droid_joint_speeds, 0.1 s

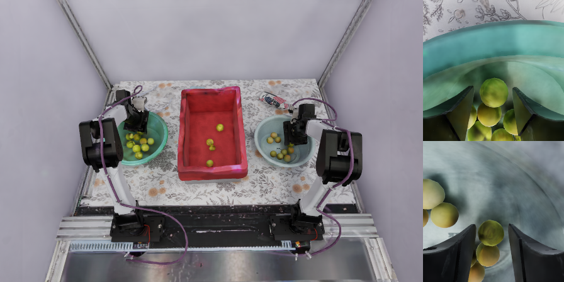R joints -7 104 59 -22 -3 -7, 366 -347 27, 42 1 -91, 1 -100 0, 44. L joints 8 119 82 -31 8 18, 441 359 30, 40 -8 -91, -19 -98 1, 50. Camera -167 17 956, 50 0 -86, -1 -100 -1

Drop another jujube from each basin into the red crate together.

[0.00, 0.00, 0.00, 0.00, 0.00, 0.00, 0.49, 0.00, 0.01, 0.00, 0.01, 0.00, 0.00, 0.41]
